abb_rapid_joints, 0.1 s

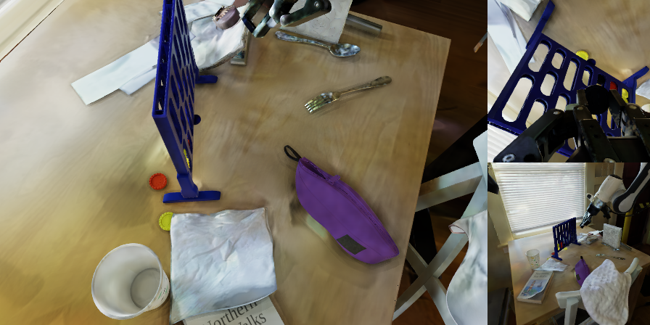R joints -19 25 22 -124 -42 181 -1, 674 107 224, 54 15 -83, -60 76 -25, 29. Camera 657 484 531, 4 -45 -89, -100 -9 0
MoveAbsJ [-19.3,25.0,22.2,-124.5,-41.8,180.8,-1.1], vmax, fine, tool0;
g_MoveTo 28.9;

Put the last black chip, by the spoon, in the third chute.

MoveAbsJ [2.6,23.0,1.4,-123.9,-38.6,189.6,14.8], vmax, fine, tool0;
g_MoveTo 0.4;
